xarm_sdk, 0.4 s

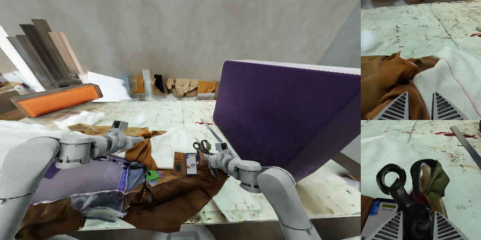R 485 -161 150, 74 14 -66, 15 -99 -5, 40. L 513 277 275, 78 -13 -62, -17 -99 0, 32. Base. Camera 58 24 711, 83 0 -55, 0 -100 0
right.set_servo_cartesian([485.4, -161.1, 150.2, -175.6, -48.4, 5.2])
right.set_gripper_position(283)
left.set_servo_cartesian([513.3, 277.2, 274.9, -179.6, -52.0, -10.2])
left.set_gripper_position(226)
base.move(0.0, 0.0, 0.0)

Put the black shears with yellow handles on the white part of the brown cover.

right.set_servo_cartesian([510.6, -121.8, 151.7, -175.0, -48.8, 4.7])
right.set_gripper_position(0)
left.set_servo_cartesian([533.3, 279.8, 275.0, -180.0, -49.9, -11.2])
left.set_gripper_position(146)
base.move(-0.1, 0.0, 0.0)
